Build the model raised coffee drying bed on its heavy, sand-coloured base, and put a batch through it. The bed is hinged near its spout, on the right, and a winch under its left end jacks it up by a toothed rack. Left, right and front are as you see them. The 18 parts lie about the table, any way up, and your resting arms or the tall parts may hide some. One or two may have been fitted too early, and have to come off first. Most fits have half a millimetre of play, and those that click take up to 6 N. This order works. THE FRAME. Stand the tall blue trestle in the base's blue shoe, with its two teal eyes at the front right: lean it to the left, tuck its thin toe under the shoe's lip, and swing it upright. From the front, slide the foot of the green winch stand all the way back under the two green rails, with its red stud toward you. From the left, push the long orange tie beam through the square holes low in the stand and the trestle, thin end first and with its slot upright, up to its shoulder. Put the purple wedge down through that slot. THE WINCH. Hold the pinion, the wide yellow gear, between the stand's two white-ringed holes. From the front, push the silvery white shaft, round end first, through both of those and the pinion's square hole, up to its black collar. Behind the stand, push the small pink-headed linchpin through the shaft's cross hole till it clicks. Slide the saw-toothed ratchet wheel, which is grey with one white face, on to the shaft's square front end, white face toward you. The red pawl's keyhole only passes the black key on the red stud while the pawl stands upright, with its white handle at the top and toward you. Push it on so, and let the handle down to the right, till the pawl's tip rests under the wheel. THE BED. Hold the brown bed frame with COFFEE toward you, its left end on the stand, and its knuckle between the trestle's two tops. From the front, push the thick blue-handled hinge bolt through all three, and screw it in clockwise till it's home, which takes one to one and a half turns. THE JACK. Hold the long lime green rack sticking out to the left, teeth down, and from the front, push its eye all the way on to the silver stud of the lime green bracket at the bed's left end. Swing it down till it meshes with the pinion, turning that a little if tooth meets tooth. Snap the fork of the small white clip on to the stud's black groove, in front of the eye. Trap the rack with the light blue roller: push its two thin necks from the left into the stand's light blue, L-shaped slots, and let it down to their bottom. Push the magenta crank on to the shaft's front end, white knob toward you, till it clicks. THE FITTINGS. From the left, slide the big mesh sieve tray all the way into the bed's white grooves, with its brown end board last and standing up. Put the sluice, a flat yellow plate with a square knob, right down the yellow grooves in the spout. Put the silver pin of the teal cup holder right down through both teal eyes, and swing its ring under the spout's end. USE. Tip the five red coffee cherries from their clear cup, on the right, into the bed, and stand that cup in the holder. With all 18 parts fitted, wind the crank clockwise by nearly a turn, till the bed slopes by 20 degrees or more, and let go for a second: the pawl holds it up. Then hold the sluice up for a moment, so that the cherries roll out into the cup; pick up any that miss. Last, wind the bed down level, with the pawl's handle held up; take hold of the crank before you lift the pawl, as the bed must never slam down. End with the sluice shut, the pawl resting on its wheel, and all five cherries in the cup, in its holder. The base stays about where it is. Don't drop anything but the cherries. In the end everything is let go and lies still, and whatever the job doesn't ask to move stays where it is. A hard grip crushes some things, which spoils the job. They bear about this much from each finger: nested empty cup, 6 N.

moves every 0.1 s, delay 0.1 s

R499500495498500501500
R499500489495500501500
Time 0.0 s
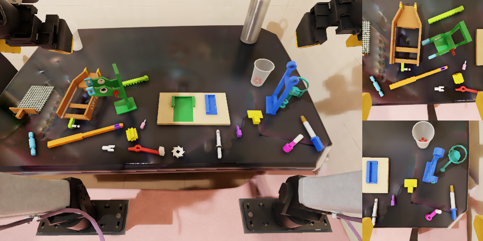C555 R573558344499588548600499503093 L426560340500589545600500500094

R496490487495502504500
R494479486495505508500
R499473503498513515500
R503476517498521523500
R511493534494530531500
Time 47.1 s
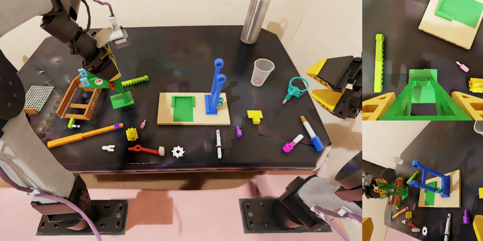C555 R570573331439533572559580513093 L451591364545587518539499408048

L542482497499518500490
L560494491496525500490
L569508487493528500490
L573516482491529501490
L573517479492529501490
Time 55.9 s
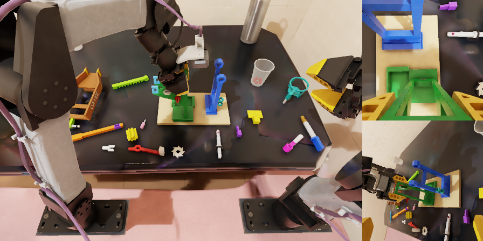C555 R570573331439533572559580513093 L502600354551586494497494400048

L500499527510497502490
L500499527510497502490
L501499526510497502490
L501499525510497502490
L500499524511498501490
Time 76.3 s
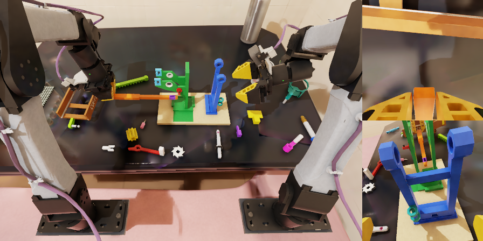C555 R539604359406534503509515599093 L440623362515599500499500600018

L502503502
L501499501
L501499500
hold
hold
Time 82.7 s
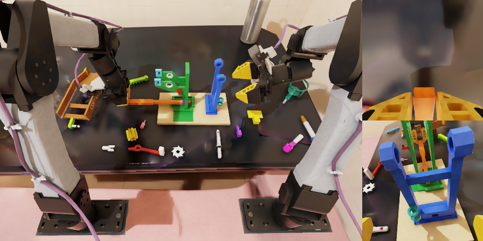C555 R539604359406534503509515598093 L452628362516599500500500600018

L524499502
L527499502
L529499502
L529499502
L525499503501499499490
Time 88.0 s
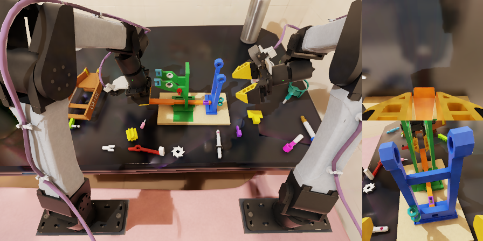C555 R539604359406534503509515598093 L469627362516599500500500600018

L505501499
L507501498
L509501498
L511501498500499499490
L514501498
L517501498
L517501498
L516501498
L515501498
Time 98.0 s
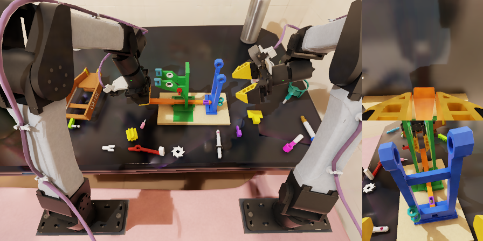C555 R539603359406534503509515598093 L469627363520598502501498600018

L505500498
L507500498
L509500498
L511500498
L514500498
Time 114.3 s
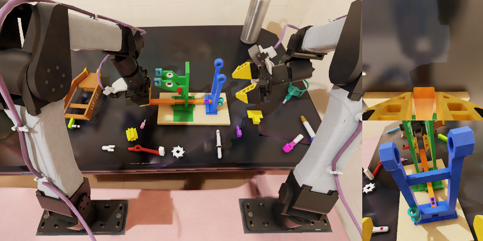C555 R539603359406534503509515598093 L469627362524597502498499600018

L499505501
L499504500
L499504499
L498504499
L498503499
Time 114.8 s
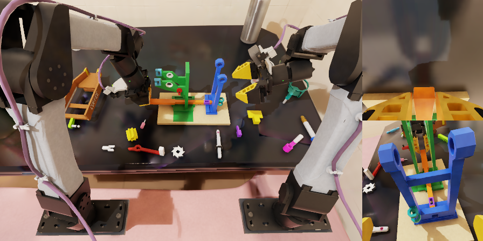C555 R539603359406534503509515598093 L469628362526597501500499600018

L498503499
L497503499
L497502499
L497502500
L497502499
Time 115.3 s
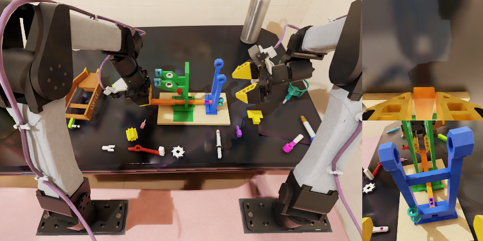C555 R539603359406534503509515598093 L469628362526596501500499600018

L497502499
L497502500
L497502500
L497502500
L497502500
L497502500
L497501500
L500501499
L503501499
L506501498
L509501498
L508501498500499501490
L509502499
L509501499
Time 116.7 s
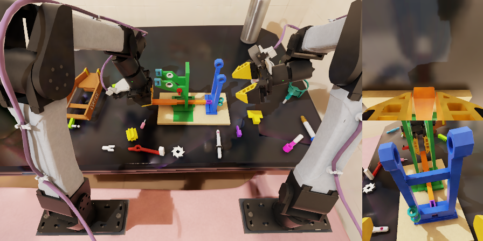C555 R539603359406534503509515598093 L472628362526596501499500600018

L509501499
L506501499
L504502499
L502501499
L502501499
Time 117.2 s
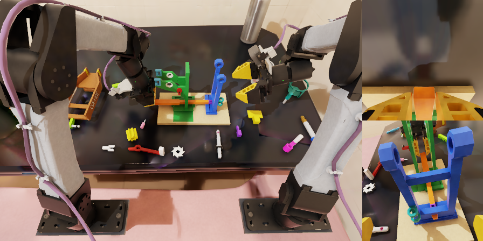C555 R539603359406534503509515598093 L473628362526596501499500600018

L502501499
L502501499
hold
hold
hold
L498501499
L498501499
L498501499
L498501499
L498501499
L499501499
L498501499
L498501499
hold
L499501499
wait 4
L499501499
L499501499
L499501499500501501514
L499501499500501501509
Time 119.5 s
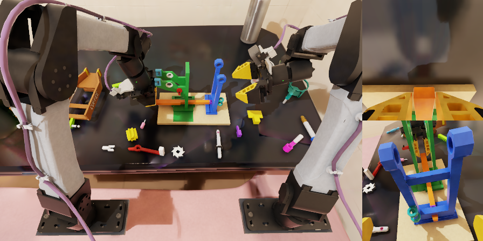C555 R539603359406534503509515598093 L474628362526597501499499600018

L499501499500501500507
L502500498
L504500498499501497500
L504499499499501497500
L504499500499501497500
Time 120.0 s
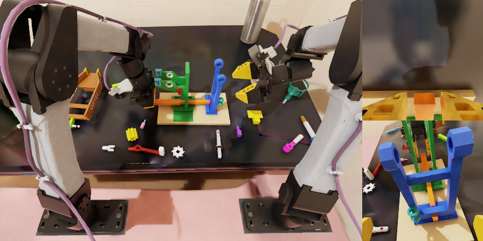C555 R539603359406534503509515598093 L473629362523597501499499600027

L508497501500501492500
L512494503501502486500
L511493503501501481500
L508492502501501478500
L501494502501499481500
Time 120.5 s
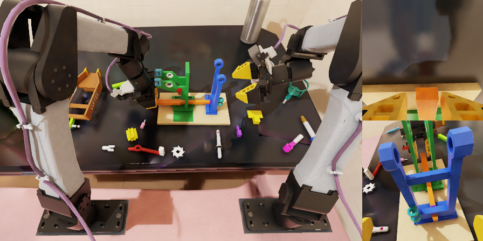C555 R539603359406534503509515598093 L475629361534594499501500600027

L498493502501498484500
L501492503502499489500
L503491504503499492500
L505490504503500494500
L504491504503500495500
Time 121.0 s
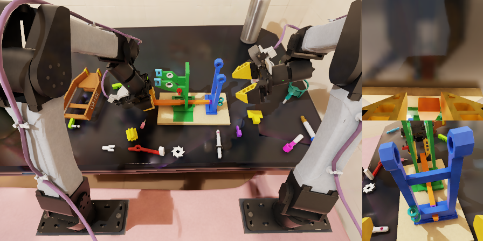C555 R539603359406534503509515598093 L474630361543590499500502600027

L503490504503499496500
L503490504503499496500
L502491504502499497500
L501491504502499498500
L500492504
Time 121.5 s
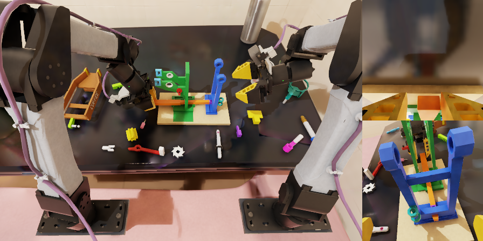C555 R539603359406534503509515598093 L474629361546589499500502600027

L500492504
L500493503
L500495503
L500498502
hold
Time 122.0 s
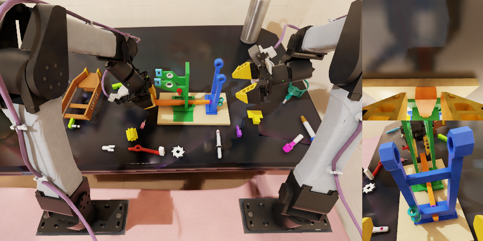C555 R539603359406534503509515598093 L474628361547589500499500600027

hold
hold
hold
hold
hold
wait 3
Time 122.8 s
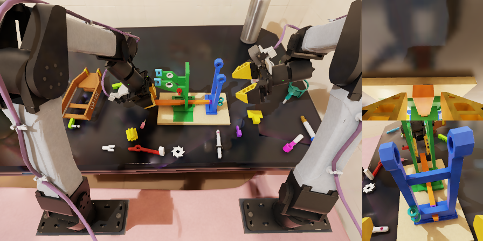C555 R539603359406534503509515598093 L474627362547588501499499600027

hold
L500501499500500500474
L500501499500500500474
L500501499500500500483
L500501499500500500483
L500501499500500500483
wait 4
L502501500
L505501500
L508501500
L510501500
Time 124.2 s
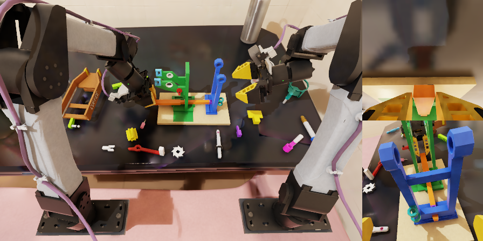C555 R539603359406534503509515598093 L474627362547588501499499600017

L510501500
L512501500
L512501501
L512501501
L512501500
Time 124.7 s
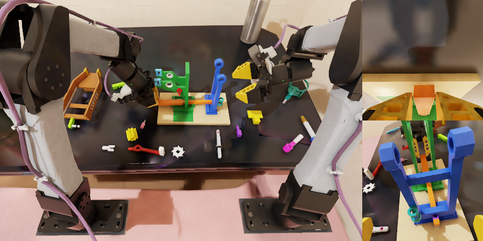C555 R539603359406534503509515598093 L477627362547588501498500600017

L513501500
L511501500
L509501500
L508501500
L508501499
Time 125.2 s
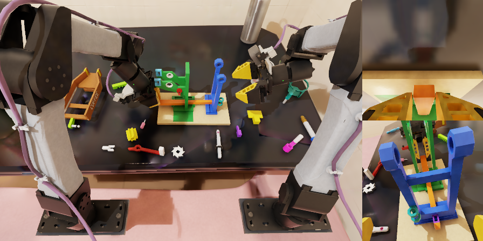C555 R539603359406534503509515598093 L478627362546589501498500600017

L508501499
L508501499
L508501499
L508501499
L508501499
R502497496499500500500 L503500500
R504495492497499501500 L498499501500499500490
R510492492495500499500 L499499501500500500525
R515489492493500497500 L499499501500500500525
R516489491489499492460 L497497499500500500521
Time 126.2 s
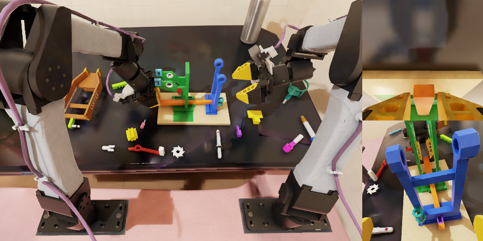C555 R539602358406534502508519598093 L478627362546589502497500600041

R513490487486498488460 L495495496499501500500
R507495477478498482461 L491489493497501500500
R504496470472499477481 L487483491496502501500
R504495464468504468491 L483472492497501500500
R503495459465508460500 L480463497
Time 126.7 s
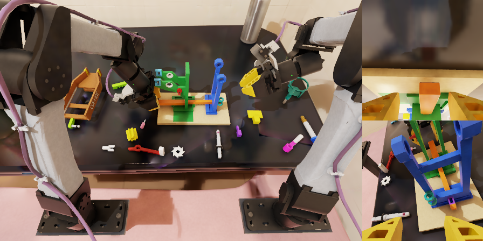C555 R542601353414550492514539591036 L478625360546589499498502600041

R505497457466517453500 L481460500504505497500
R509501457468524449500 L485460501507509495500
R516503465477534448500 L486461496514517491500
R522503474486541447500 L485459494520524488500
R526502484496547452500 L478454491532530485500
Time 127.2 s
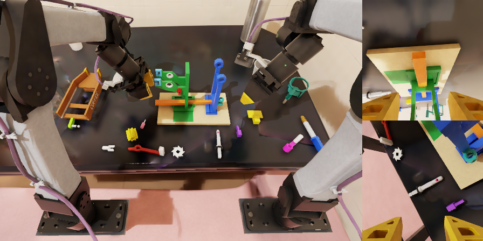C555 R541598335450585483557548567036 L472611363552585507507488599041

R527499492505549456500 L474452486540535484500
R525499499512549464500 L472455479548537486500
R523499505518548471500 L472456478555537488500
R517503512523544480500 L475459475560535492500
R511505518527539486500 L477459477565533495500
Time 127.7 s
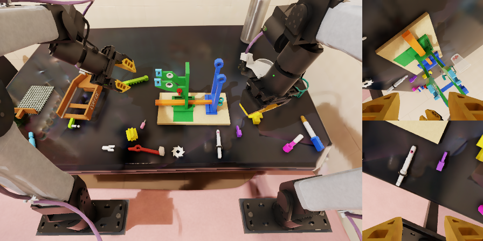C555 R544598327485599504595514530036 L459594355569568526533438571041

R504517519525530491500 L481461477569530500500
R499527520523523495500 L482462477571527504500
R499534523520516497500 L484465475571523508500
R499534527518511498500 L485466475572520511500
R501530530516508498500 L488472475567516514500
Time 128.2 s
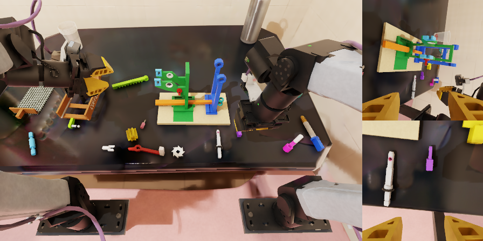C555 R544612323495599516599504509036 L450583344576542549548412499041

R504529529514506498500 L490476476562512515500
R506525524510505497500 L492482480551508514500
R508520518508504496500 L493486483542506512500
R506508519509503496500 L495490488531504509500
R506502519510503497500 L496493491522502506500
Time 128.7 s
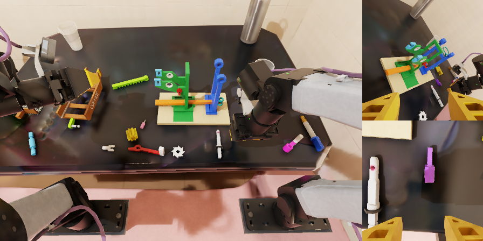C555 R544623324496599517600503508036 L447578336575524562560436452041

R506498519509503497500 L498495494515502503500
R506498517509503496500 L498495497511502501500
R507498516508503496500 L498497499508501500500
R507498516508503496500 L498498499506501499500
R506499514507503497500 L498498499505501499500
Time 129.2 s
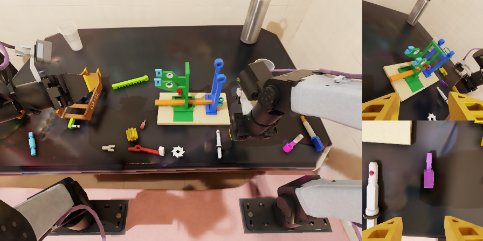C555 R544623326497598520600502507036 L447577335575521563561442446041

R505499511505503498500 L498497499505501499500
R503500506503502499500 L499498499503500499500
R501500503 L499500500
hold
hold
